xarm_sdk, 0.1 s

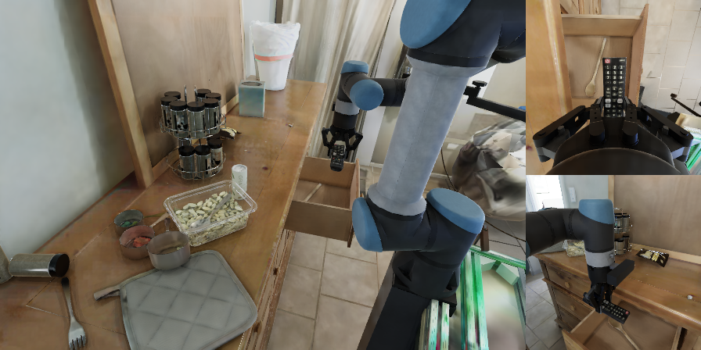R 303 -316 309, 0 0 -100, -99 -17 0, 40. Camera 188 651 799, 32 -79 -53, -92 -40 4
arm.set_servo_cartesian([302.5, -315.9, 308.9, -179.9, 0.2, -80.2])
arm.set_gripper_position(396)

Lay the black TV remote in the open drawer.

arm.set_servo_cartesian([302.3, -322.0, 233.9, -179.9, 0.2, -81.5])
arm.set_gripper_position(3)
